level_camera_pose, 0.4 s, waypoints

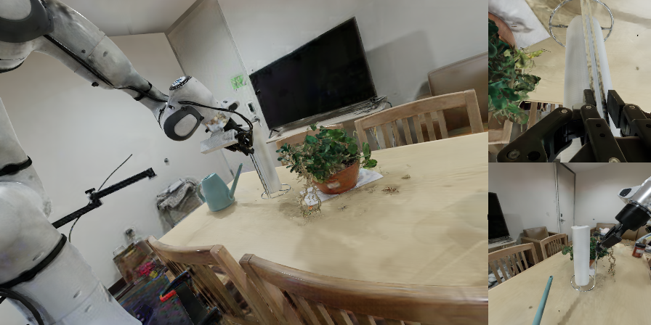R -55 165 850, 25 84 48, -89 0 46, 17. Camera 426, -10 22 97, 91 40 0
R486541462525584548411500546017

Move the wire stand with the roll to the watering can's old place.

R480528439523583550409500541000
